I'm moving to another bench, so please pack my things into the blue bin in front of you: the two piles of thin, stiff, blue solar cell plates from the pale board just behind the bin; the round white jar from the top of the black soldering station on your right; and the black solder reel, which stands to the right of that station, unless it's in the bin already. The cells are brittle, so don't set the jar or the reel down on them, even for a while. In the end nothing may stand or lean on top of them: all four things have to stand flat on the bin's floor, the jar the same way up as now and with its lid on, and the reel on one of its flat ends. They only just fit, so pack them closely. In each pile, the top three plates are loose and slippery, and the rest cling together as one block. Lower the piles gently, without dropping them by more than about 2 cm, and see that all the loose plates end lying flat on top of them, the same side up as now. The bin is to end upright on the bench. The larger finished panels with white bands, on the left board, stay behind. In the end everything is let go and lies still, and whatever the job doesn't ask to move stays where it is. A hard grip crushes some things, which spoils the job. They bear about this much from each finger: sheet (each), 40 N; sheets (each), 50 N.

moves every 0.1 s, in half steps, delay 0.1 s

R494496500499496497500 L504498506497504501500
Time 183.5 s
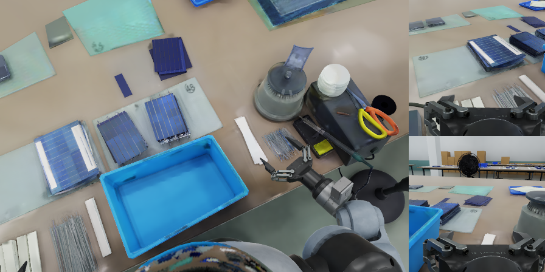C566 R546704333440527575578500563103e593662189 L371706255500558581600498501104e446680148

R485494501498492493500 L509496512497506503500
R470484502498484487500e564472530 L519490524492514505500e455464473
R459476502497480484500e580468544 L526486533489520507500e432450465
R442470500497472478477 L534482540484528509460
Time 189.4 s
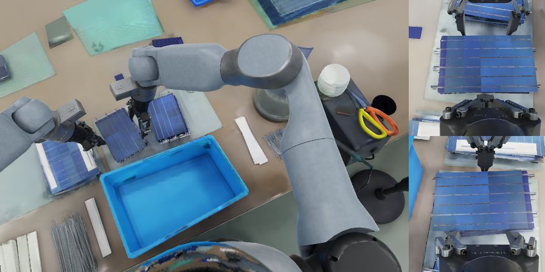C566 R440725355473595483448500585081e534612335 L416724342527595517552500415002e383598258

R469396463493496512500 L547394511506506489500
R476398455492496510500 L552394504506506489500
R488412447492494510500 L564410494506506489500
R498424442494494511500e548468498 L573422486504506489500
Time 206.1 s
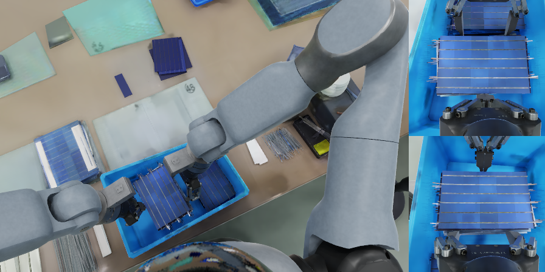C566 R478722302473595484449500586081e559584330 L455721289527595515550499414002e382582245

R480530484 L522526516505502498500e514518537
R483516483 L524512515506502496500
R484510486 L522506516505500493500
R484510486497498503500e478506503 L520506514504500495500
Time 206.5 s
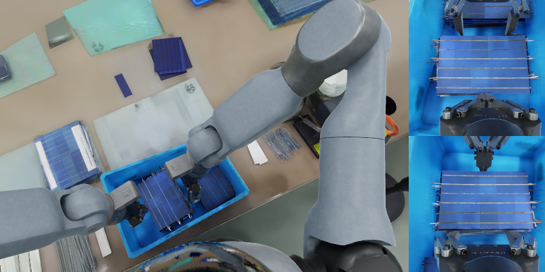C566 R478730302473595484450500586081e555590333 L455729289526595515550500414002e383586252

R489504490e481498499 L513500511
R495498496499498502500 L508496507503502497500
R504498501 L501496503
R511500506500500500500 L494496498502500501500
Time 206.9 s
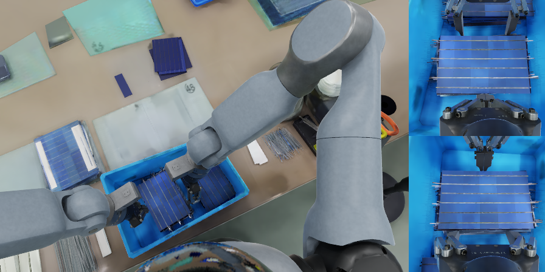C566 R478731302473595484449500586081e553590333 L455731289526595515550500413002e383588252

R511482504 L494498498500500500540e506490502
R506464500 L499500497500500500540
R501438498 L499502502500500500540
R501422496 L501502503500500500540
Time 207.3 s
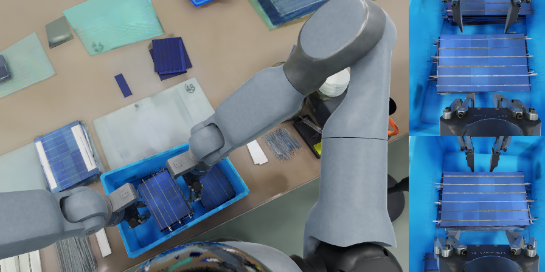C566 R479726303473595484450501586081e556585331 L454731288527595515550500413038e384587252

R501412498 L502506501500500500536
R501410498 L502506501500500500523
R498416499 L503504503502500501509
R500426500e517440459 L506500506
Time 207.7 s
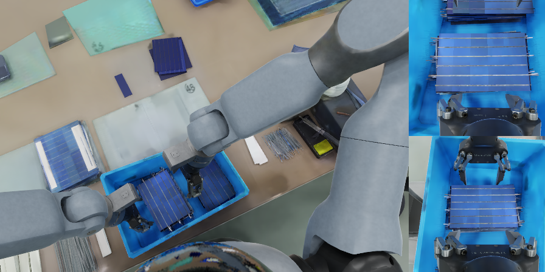C566 R479709303473595484450501586081e562574325 L454732288526595515550500413079e384587253

R501448498e506450466 L518498509
R503466499 L525498513
R505484498 L526500516
R503494499 L525500518
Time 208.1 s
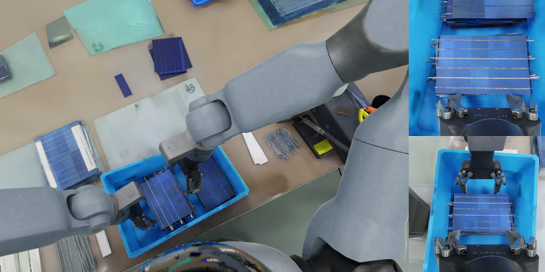C566 R479699303473595484450500586081e565565319 L457732290526595515550500413080e385588256

Re484484490 L527498518
Re483480489 L527498518
R504502501 L522498515
L515498512e518494519
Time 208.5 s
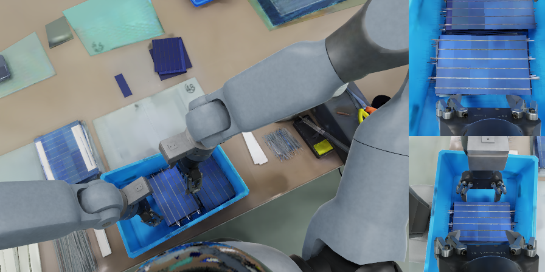C566 R479699303473595484450500586081e563563318 L462732293526595516550500413080e388589260

L508498507e514492514
L502498505
hold
hold
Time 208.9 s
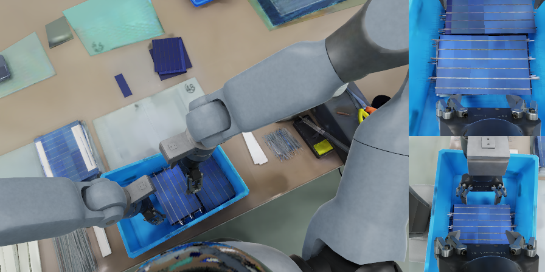C566 R479699303473595484450501586081e563563318 L463732294526595516550500413080e390589262

hold
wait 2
R507498505 L494486498
R514496507501500498500 L489474494
R537484522501502496507 L484444490
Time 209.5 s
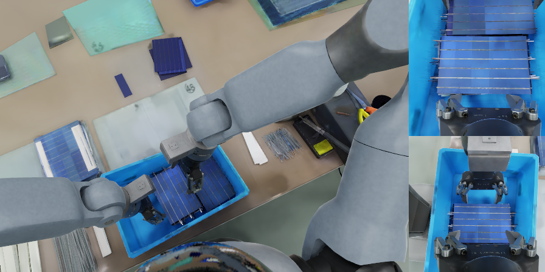C566 R480699303474595484450501586081e564562317 L463730294526595516550501413080e389586259

R555474535502502494507 L483420488
R573464550503504492505 L483394489
R586458555503504491500 L482380485
R590460563505506491500 L473386486e512408398
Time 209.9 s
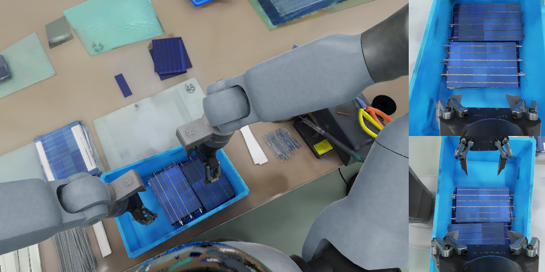C566 R493693310479597485450502587087e574559310 L459712292526595516550500413080e388574246

R590462563505506493500 L466402488e520418399
R594468564503504492516 L448428485
R597472567503506491516 L435446485
R602478571503506491511 L422470480e499480415
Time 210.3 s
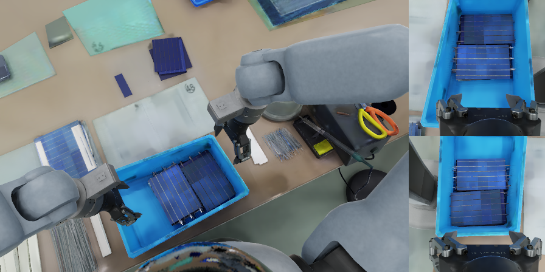C566 R513686322485598488453504588096e587556300 L450694288527595516549501413080e389560225

R602482571505506491500e554514469 L411486482e501488426
R604486572505506491500e552518474 L405496480
R602486569503506491500 L406498483
R606486573503506491500 L413498483
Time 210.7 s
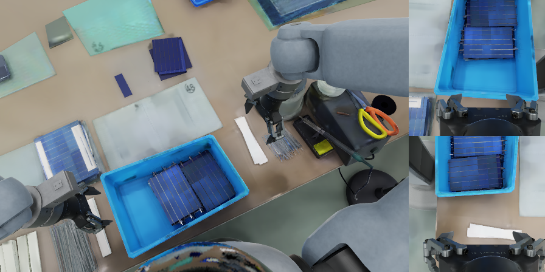C566 R535683336492599491455504589102e596557294 L433691284526595516549501413080e388559210

R605486574505506491500 L414498486
R604488576505506493500e533522491 L424498487
R604490576504506495500e533528497 L430498487e487520459
R603492578504506495500 L442498490e488522464
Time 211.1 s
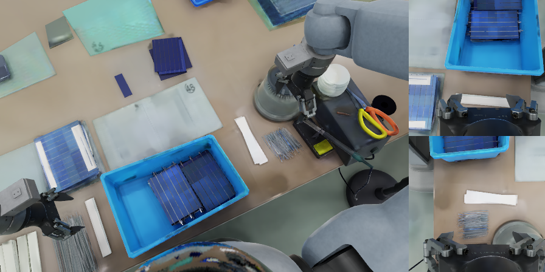C566 R556681351498600494458505590102e601559291 L416691280526595516549501413080e387560200

R605492581504504495500 L451498493
R607494581505504498500 L460498494
R608496582505506498500e522538516 L466500494
R603498580505504498500e517540523 L478500496
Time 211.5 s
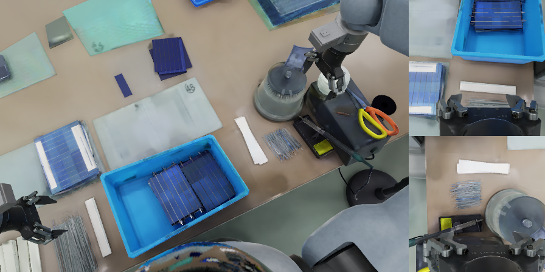C566 R577679366500600497459503591102e604564293 L407691278526595516550501413080e385563195

R594498581 L486500497
R577506564504504501500 L494500498
R561516550
R535526528
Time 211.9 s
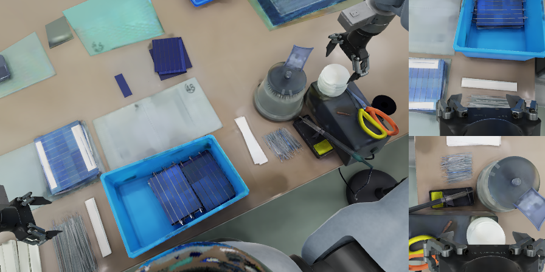C566 R594680380500600499460501592102e606571298 L405691278526595516550501413080e385563195

R518530515
R508520503
R504506499
hold
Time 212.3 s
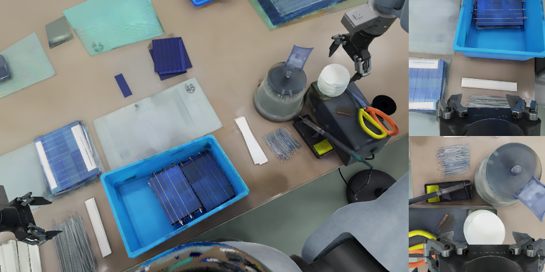C566 R597684383500600499461501592102e606574301 L405691278526595516550501413080e385563195

hold
R503506503499500504500
R505510504497500508500
R511522506494500511500
R512530509493500512500
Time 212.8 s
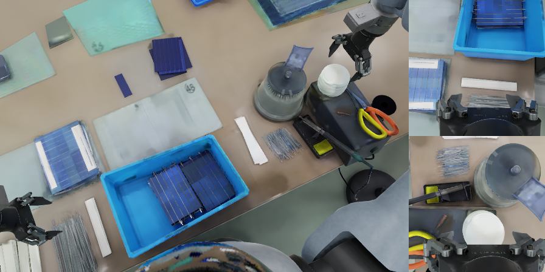C566 R597686384496600498460500592102e606576302 L405691278526595516550501413080e385563195

R512550507497502508500
R510564502
R503560497
R503550497
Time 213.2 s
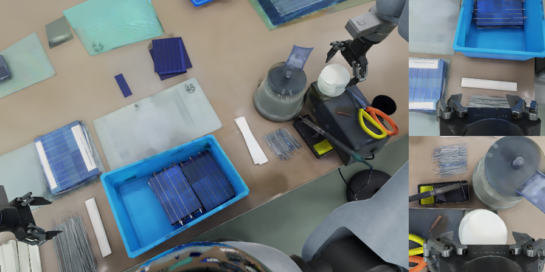C566 R599696385491600497460500592102e606582306 L405691278526595516550501413080e385563195

R503536499
R503528497
R502514501497500501474
R502506501497500501474
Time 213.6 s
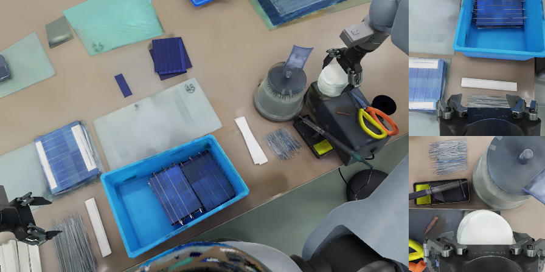C566 R599703384491599496460500592099e605584308 L405691278526595516550501413080e385563195

R504500501500500500481
R502500501500500500486
R500500500500500500486
R500500500500500500486
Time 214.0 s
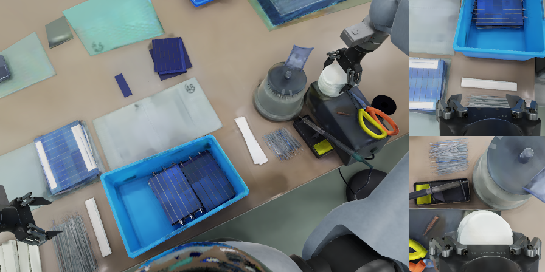C566 R599703385491599495460500592090e605585309 L405691278526595516550501413080e385563195

R500486500
R501472498
R501442496
R500420494
R488412487
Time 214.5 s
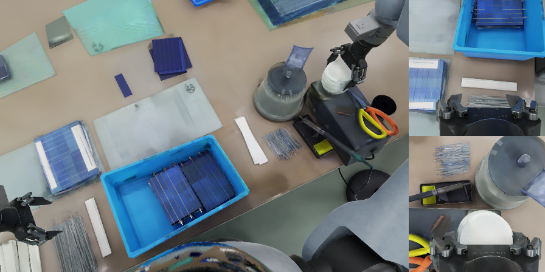C566 R599695383491599495460501592090e607582306 L405691278526595516550501413080e385563195

R478414479500496500490e515464459
R459438466500490500490
R445460459500488500490
R425484438496484499490
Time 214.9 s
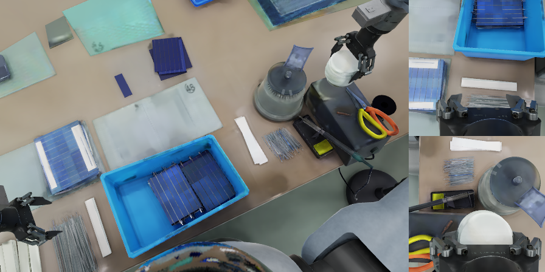C566 R594680378491599495457501590090e609575298 L405691278526595516550501413080e385563195

R413496430497480497490e488458474
R400502423496480499490e485458477
R401504421496480499490
R401506421496480499490
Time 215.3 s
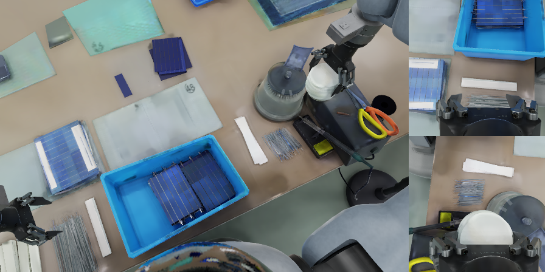C566 R576679365493599492446503584090e608568293 L405691278526595516550501413080e385563195

R400506423498480499490
R400506425497482501490
R398506423497482501490
R400508423500482500490
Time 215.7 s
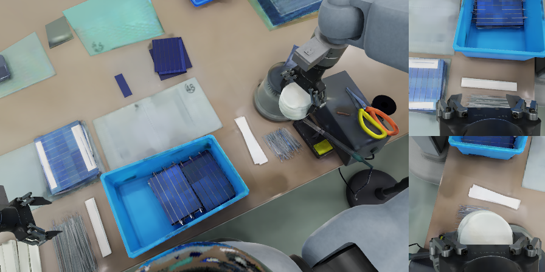C566 R556680350495599490437504577090e605563292 L405691278526595516550501413080e385563195

R399508421500482500490
R401510421498482499490e475494523
R400510423498482499490e470496530
R400510425499484502490
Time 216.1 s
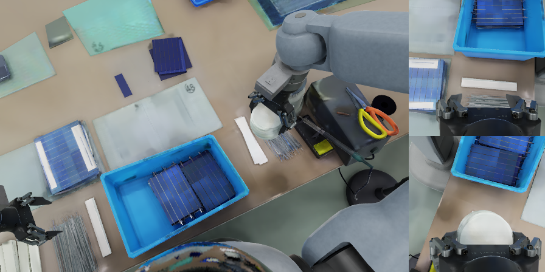C566 R535681335496599490428504569090e599560295 L405691278526595516550501413080e385563195

R401510426499484502490
R402512424500482500490
R402512424500482500490
R402510424500484500490e425494543
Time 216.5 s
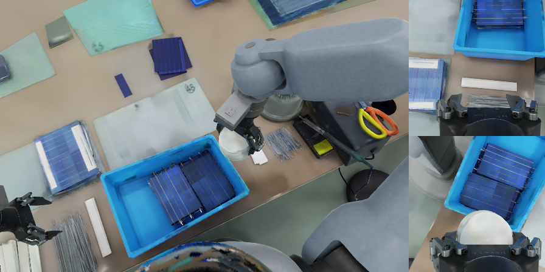C566 R514683321495599490421502561090e586557302 L405691278526595516550501413080e385563195

R403510426500484500490e418500543
R401510426499482502490
R403510426500484500490
R403510428500484500490
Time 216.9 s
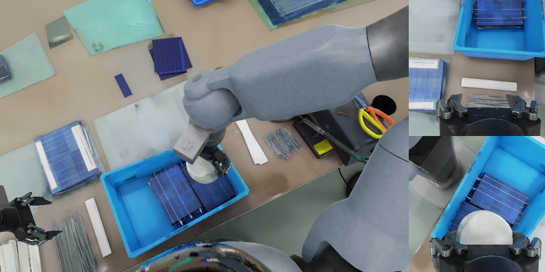C566 R494685306496599490415502552090e568555309 L405691278526595516550501413080e385563195

R399510431500484500490
R399510431502484501490
R399508433501484503490e395520515
R404510435499486502490e403528516
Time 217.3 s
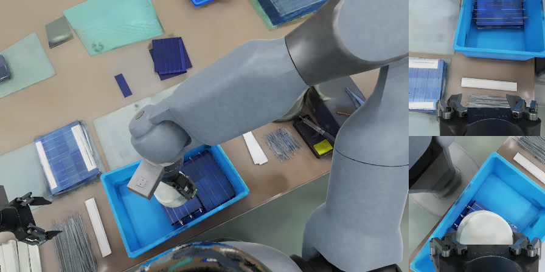C566 R473687291497599490409501542090e545556312 L405691278526595516550501413080e385563195

R407512439499488502490
R430528453499490502490
R448540468501492503490
R474540484
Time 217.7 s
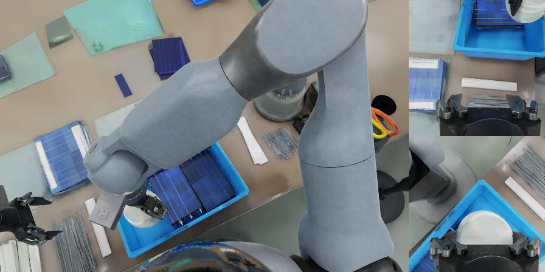C566 R457692280497599490406500534090e528561314 L405691278526595516550501413080e385563195

R488534491e479540522
R497520501e496530522
R499506496
R496498501
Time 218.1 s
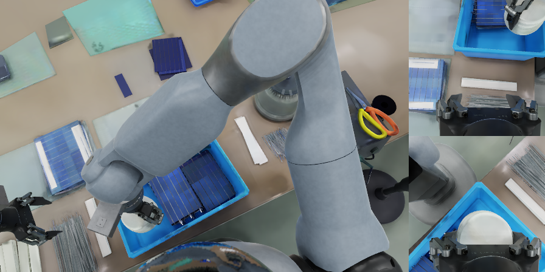C566 R455697279497599490406500533090e522567317 L405691278526595516550501413080e385563195

hold
hold
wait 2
R502512501
R504522501
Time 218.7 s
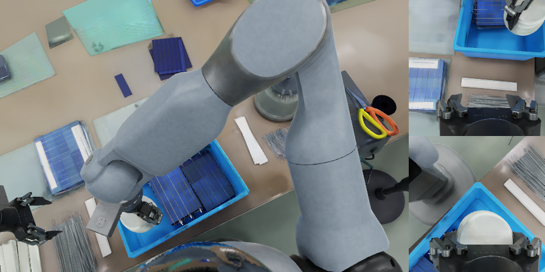C566 R455697279496599490406500533090e522567317 L405691278526595516550501413080e385563195

R506550500
R507570498
R510584497e474572531
R504588499e477584534
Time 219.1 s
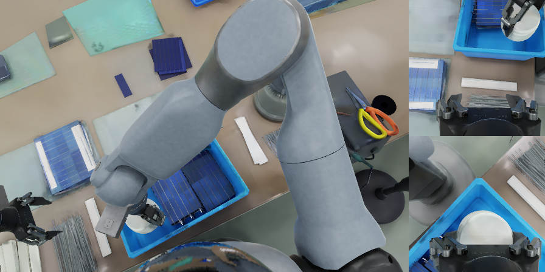C566 R455708279496600491406499533090e518574320 L405691278526595516550501413080e385563195

R502580494
R501566496
R500544500
R502530501
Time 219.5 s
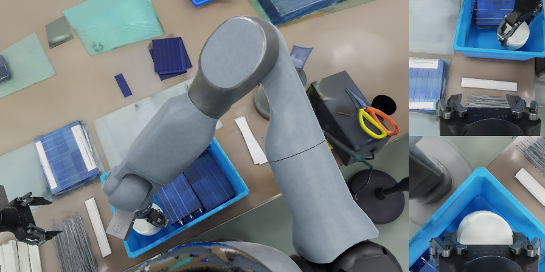C566 R456723279496599490406500533090e515588324 L405691278526595516550501413080e385563195

R500522500
R500520500
R500510500498500499514e504520508
R500504500500500500508e504512506
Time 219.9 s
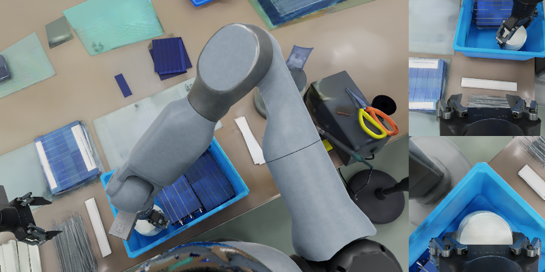C566 R456727279496599490406500533091e514592326 L405691278526595516550501413080e385563195

R502502501500502500506
hold
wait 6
R500486500
R500470500
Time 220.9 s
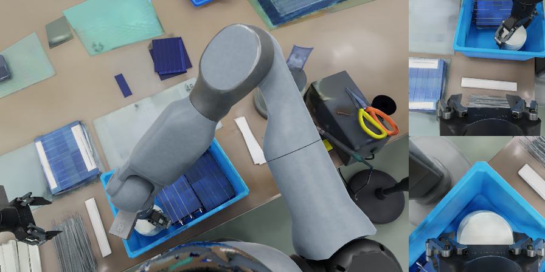C566 R456727279497599490406500534098e515593326 L405691278526595516550501413080e385563195

R497438501
R500418500
R499394504
R502380505
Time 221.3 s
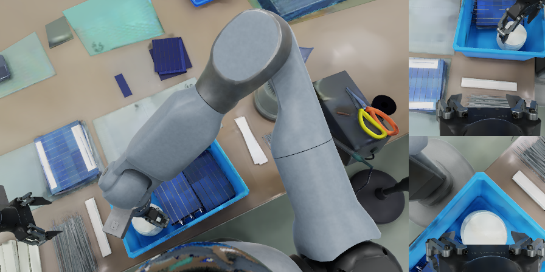C566 R456714279497599490406501534098e520584325 L405691278526595516550501413080e385563195

R515386516502502501500
R530402524502504501500
R554428539503508499500
R570446549503510499500
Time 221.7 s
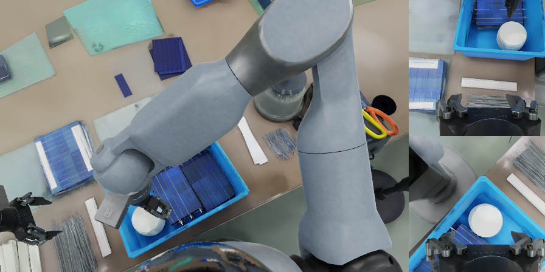C566 R461692283497599490407501537098e534570322 L405691278526595516550501413080e385563195

R589472560501514496500e599450474
R599488568501516496500e601454469
R606494573503516497500
R608496571501516496500
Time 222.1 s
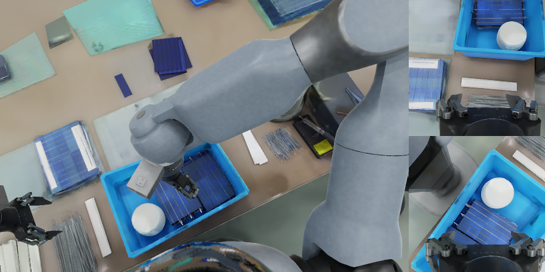C566 R479687296497600492411502546098e555562317 L405691278526595516550501413080e385563195

R605496568501518496500
R602496569501518496500e601494462
R603496567501516498500e596498458
R604494572501518496500
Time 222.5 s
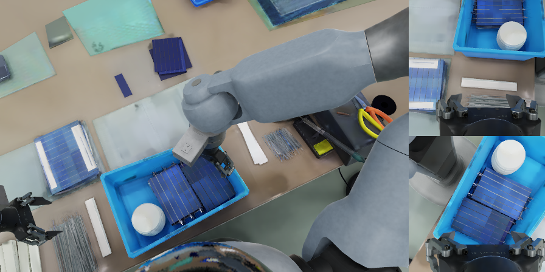C566 R501686311499600493418503557098e577561312 L405691278526595516550501413080e385563195

R604494572501518496500
R600494575503518499500
R601494573503520499500
R602494576501520496500
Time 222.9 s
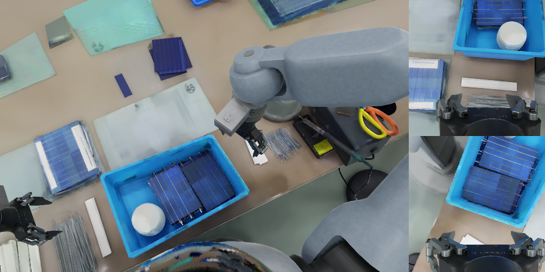C566 R522686325500600494425504566098e595565303 L405691278526595516550501413080e385563195

R602494576501518496500e570540466
R602494577503518499500e565544466
R601494573503518499500
R607494573503518497500
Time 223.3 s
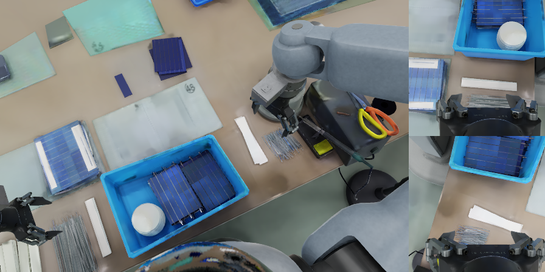C566 R546685341502600494435506576098e610573295 L405691278526595516550501413080e385563195

R611496570503518499500
R611496568501518498500
R614496567501518498500e515506482
R616496566503518499500e509500486
